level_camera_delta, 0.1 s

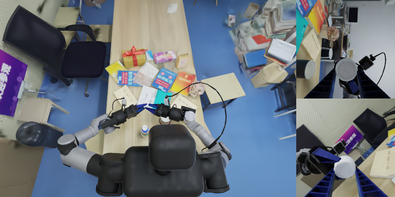R -25 1003 372, -94 -3 34, 26 60 76, 41. L -36 999 375, 86 9 50, 6 -100 8, 41. Camera 1261, -2 92 39, 100 2 0

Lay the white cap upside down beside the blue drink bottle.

R500500500500500500524 L500500500500500500459
